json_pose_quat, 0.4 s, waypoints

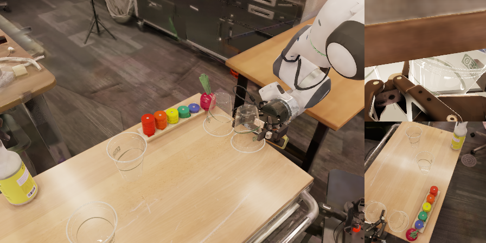R 459 -161 67, 36 91 21, -93 34 10, 78. Camera 378 400 620, 31 -65 -69, -90 -43 0
{"arm": {"position": [0.459, -0.161, 0.067], "rotation": [0.620, -0.327, 0.536, 0.470], "gripper": 0.078}}

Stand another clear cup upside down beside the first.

{"arm": {"position": [0.464, -0.168, 0.056], "rotation": [0.641, -0.344, 0.513, 0.455]}}
